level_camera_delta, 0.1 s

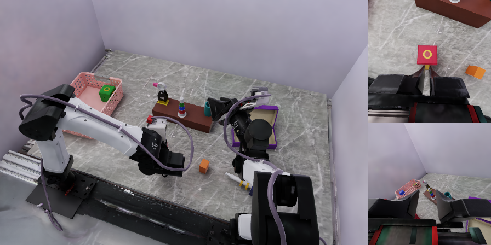R 102 550 531, -38 -24 89, 81 38 45, 48. L -95 733 438, 2 66 75, 100 0 -3, 12. Camera 799, 0 78 62, 100 1 0

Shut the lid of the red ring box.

R500500500500500500501 L503514497517506498496
